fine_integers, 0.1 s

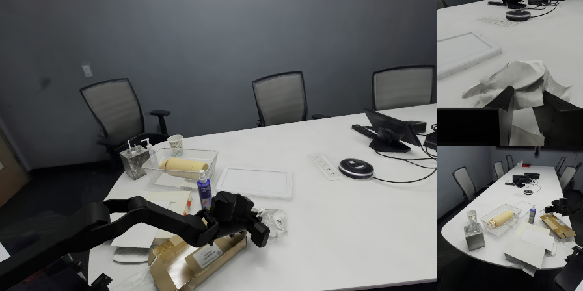R 624 -319 81, 86 -36 -37, -39 -92 0, 13. Camera 125 -539 639, 73 51 -46, 53 -84 -10
62409,-31886,8050,23849,-4812,16131,1349

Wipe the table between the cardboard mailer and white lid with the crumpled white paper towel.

63181,-30747,7974,23898,-4483,16392,770
